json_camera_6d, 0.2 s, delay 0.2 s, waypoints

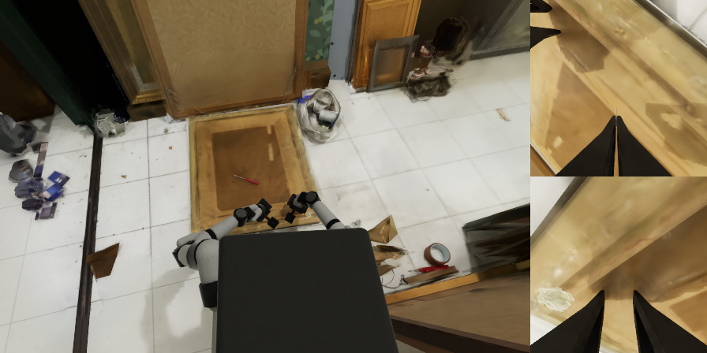R 176 170 1494, 10 41 91, -85 -44 29, 27. L 12 173 1442, 38 12 92, -62 77 15, 1. Camera 1417, -1 -51 -86
{"right": {"position": [0.176, 0.170, 1.494], "rotation": [-0.517, 0.799, -0.307, -0.850, -0.440, 0.289], "gripper": 0.027}, "left": {"position": [0.012, 0.173, 1.442], "rotation": [0.684, 0.629, -0.370, -0.622, 0.768, 0.154], "gripper": 0.001}}

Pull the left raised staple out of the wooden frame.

{"right": {"position": [0.176, 0.172, 1.495], "rotation": [-0.525, 0.795, -0.304, -0.845, -0.447, 0.293], "gripper": 0.028}, "left": {"position": [0.017, 0.188, 1.463], "rotation": [0.685, 0.622, -0.381, -0.614, 0.773, 0.158], "gripper": 0.000}}
